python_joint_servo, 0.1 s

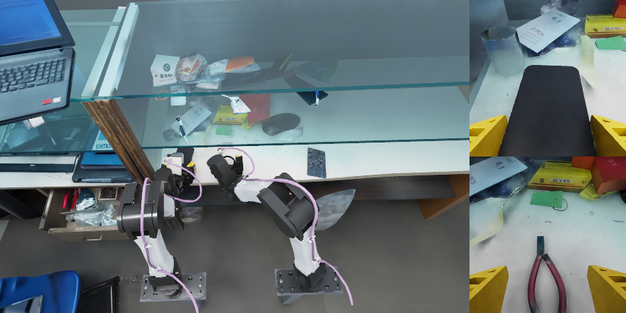R joints 41 113 61 17 33 20, 436 34 59, 88 3 -48, 4 -100 1, 69. L joints 3 109 30 59 10 4, 435 213 36, 94 -12 -33, -13 -99 0, 70. Camera -132 -1 956, 54 0 -84, -4 -100 -3
right.servo_j([0.713, 1.973, 1.065, 0.305, 0.577, 0.348])
right.gripper.move(0.069)
left.servo_j([0.056, 1.896, 0.522, 1.031, 0.170, 0.063])
left.gripper.move(0.070)

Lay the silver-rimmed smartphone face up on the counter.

right.gripper.move(0.070)
left.servo_j([0.056, 1.887, 0.522, 1.067, 0.170, 0.060])
left.gripper.move(0.065)
